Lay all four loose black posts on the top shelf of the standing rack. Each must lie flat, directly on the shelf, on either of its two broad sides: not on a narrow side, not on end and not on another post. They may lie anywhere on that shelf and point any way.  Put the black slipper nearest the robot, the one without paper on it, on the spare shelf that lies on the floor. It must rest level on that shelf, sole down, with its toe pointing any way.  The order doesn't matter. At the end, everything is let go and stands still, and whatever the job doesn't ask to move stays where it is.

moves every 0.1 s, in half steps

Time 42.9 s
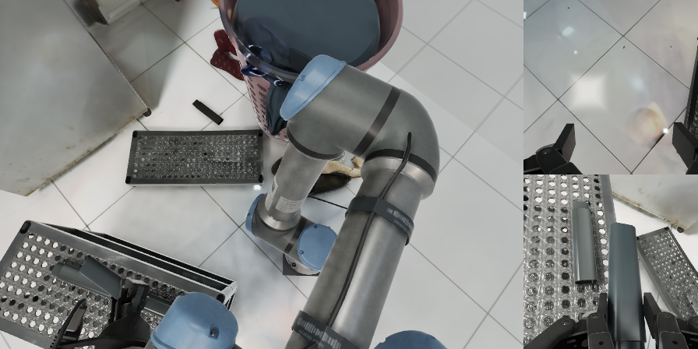C572 R432636235451575544540475588035 L438630129452588500502501600088

R471528354503478516490
R477552380503482516490
R482566405503486512490
R489570447503492508490
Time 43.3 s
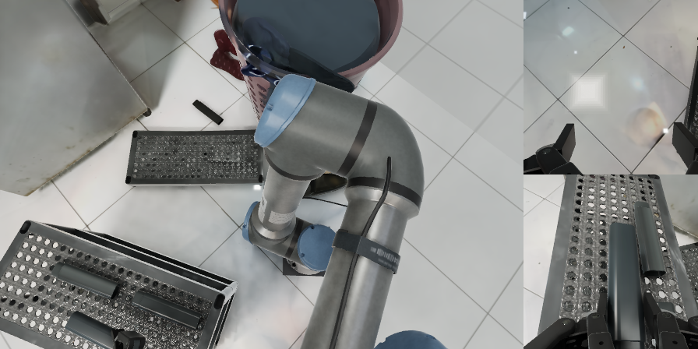C572 R428645214440570540533476591035 L438630129452588500502501600088

R493562468502496504490
R499546490
R499534494
R500516498
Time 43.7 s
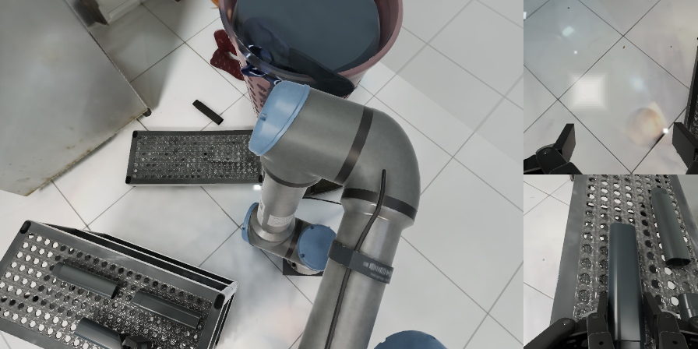C572 R428653212439569539532476592035 L438630129452588500502501600088

R500506498
R500500500
hold
R498500500500498500523
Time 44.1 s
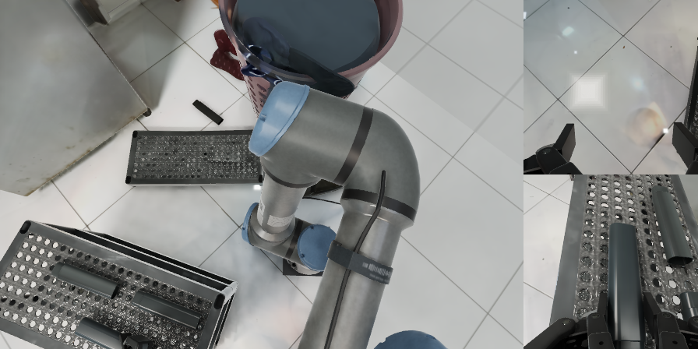C572 R428654212439569539532476592035 L438630129452588500502501600088

R498498500500498500523
R500498500500500500523
R500500500500500500515
hold
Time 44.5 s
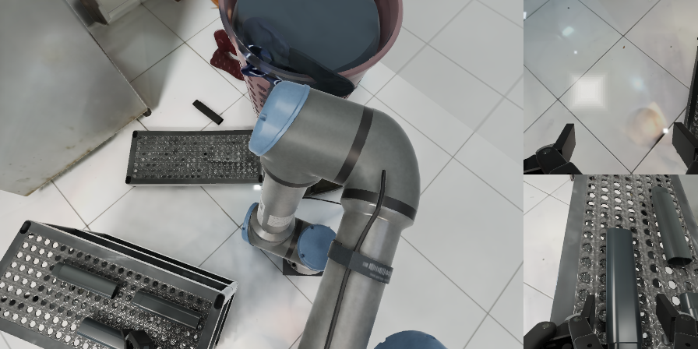C572 R428654212439569539532476592058 L438630129452588500502501600088

hold
hold
hold
R500486502
R500472504
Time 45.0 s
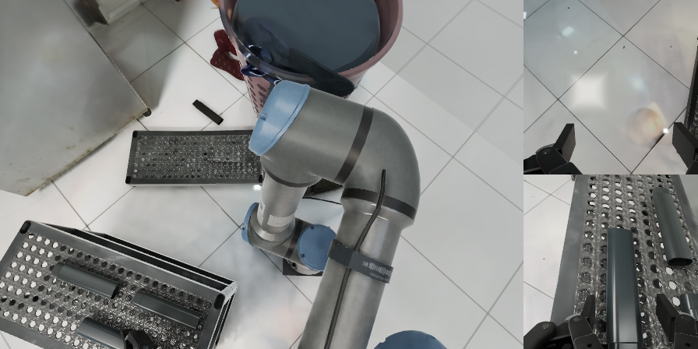C572 R428653212439569539531476592058 L438630129452588500502501600088

R500442520498502498500
R501426536
R503424576495504494500
R505436604495506490500
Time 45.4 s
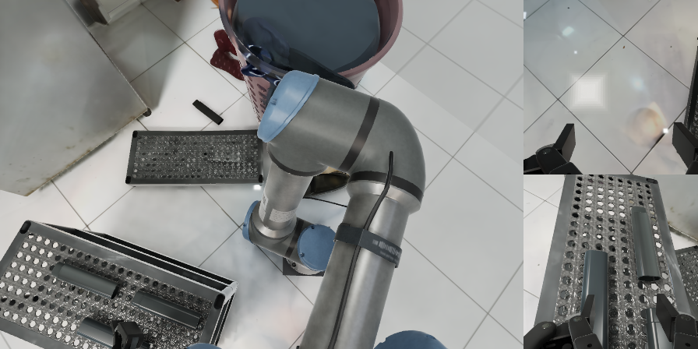C572 R428641221441571539532476592058 L438630129452588500502501600088

R506458634495508488500
R507472642495508486500
R507496650493508489500
R507506650493510487500
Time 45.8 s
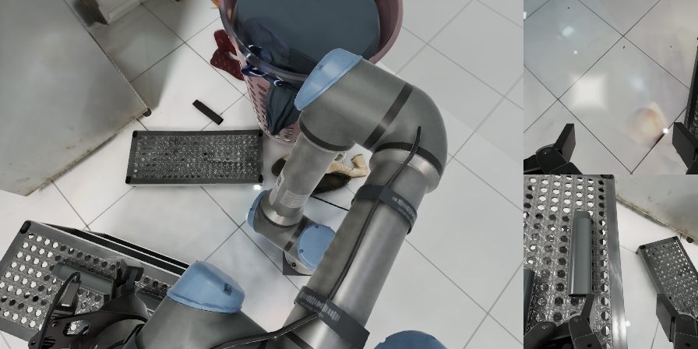C572 R429636247449577539536477591058 L438630129452588500502501600088

R509522650493510489500
R511528648493510487500
R513540645493508489500
R515546643493510487500
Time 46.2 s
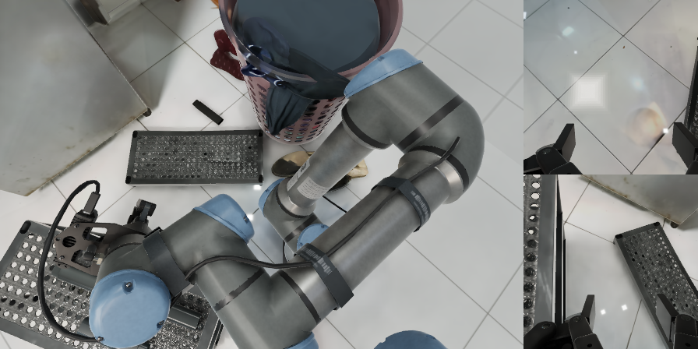C572 R431642274458582538539478589058 L438630129452588500502501600088

R514554641493510489500
R514558641493510489500
R516564637493510489500
R516568637493510489500
